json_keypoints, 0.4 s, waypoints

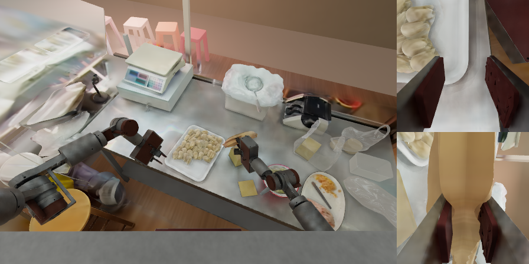R 594 -199 156, 88 28 -37, 35 15 93, 15. L 525 187 96, -4 -46 -89, -85 48 -21, 33. Base. Camera 62 0 960, 59 0 -81, 0 -100 0
{"right": {"points": [488.1, -233.5, 201.3, 587.9, -202.0, 140.1, 600.1, -196.8, 172.8]}, "left": {"points": [529.9, 242.5, 202.0, 502.3, 200.0, 90.0, 548.0, 174.5, 101.2]}, "base": [0.0, 0.0, 0.000]}

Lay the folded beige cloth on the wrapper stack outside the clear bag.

{"right": {"points": [484.0, -235.6, 188.3, 586.5, -203.3, 134.0, 593.5, -200.4, 152.7]}, "left": {"points": [529.7, 242.8, 202.0, 502.1, 200.4, 89.9, 548.1, 174.6, 101.3]}}
